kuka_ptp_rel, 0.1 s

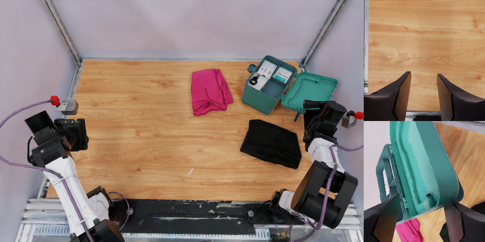R joints -27 73 37 11 -3 62, 363 -451 156, 81 -37 -45, -55 -25 -80, 59. L joints 35 47 54 -56 22 24, 203 380 207, 71 3 -70, 3 -100 -1, 37. Camera -170 18 979, 50 2 -87, 2 -100 -1

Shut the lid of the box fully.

R: PTP_REL {A1 1.57, A2 -0.11, A3 1.81, A4 -2.06, A5 1.62, A6 -3.26}
R: GRIP(52.7)
L: GRIP(37.4)
